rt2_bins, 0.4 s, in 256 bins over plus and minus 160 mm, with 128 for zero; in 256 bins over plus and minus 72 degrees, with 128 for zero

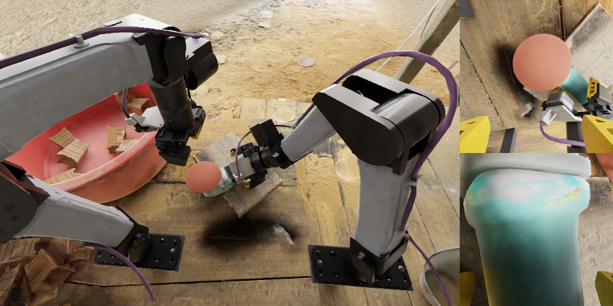R 277 26 136, 16 60 -78, 75 44 50, 85. L 195 140 363, -1 1 -100, 99 -17 -1, 65. Camera -79 8 751, 56 7 -82, 8 -100 -4

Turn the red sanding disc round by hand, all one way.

0 117 90 180 127 129 122 1 130 126 120 127 129 129 77
